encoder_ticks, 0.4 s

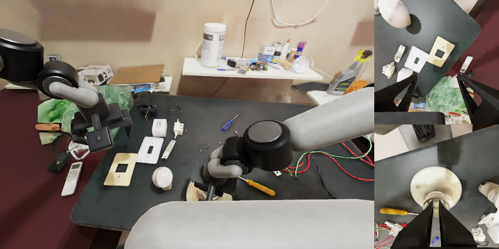R joints -87 43 -107 -142 -21 24 -61, 231 -10 58, 0 0 -100, 35 94 0, 11. L joints -104 77 -102 -106 -15 -44 -60, 339 271 155, 0 1 -100, -42 91 1, 88. Torso joints 480. Base. Camera 66 60 487, 70 -1 -71, -1 -100 0
1061,2541,836,437,1808,2322,1353,11,865,2926,886,838,1878,1545,1365,88,480,0,0,2048

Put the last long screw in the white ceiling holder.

1031,2574,884,413,1837,2276,1328,11,865,2926,886,838,1878,1545,1365,89,480,0,0,2048
